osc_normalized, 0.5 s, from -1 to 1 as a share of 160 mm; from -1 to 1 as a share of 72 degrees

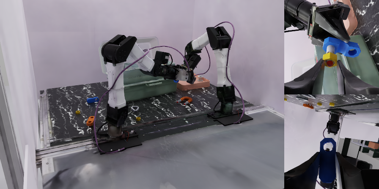R 260 -162 149, -25 74 -63, -87 -46 -19, 26. L 224 -117 193, 33 -90 -28, -20 22 -95, 21. Camera -919 553 583, 86 -35 -37, -38 -93 0

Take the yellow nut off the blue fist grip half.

[-0.008, 0.000, -0.004, -0.003, 0.000, 0.006, 1.00, 0.023, 0.033, 0.023, -0.335, 0.567, 0.195, 1.00]
